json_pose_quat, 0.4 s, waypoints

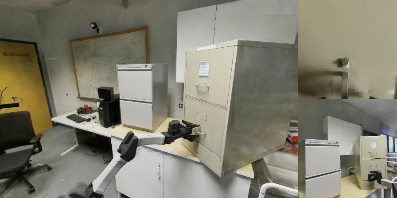R 601 -382 224, 89 -45 -2, 1 -1 100, 74. Camera -270 -538 663, 82 52 -24, 53 -85 -3
{"arm": {"position": [0.601, -0.382, 0.224], "rotation": [0.597, 0.606, 0.374, 0.369], "gripper": 0.074}}

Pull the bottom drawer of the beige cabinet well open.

{"arm": {"position": [0.603, -0.384, 0.217], "rotation": [0.591, 0.612, 0.377, 0.367], "gripper": 0.000}}
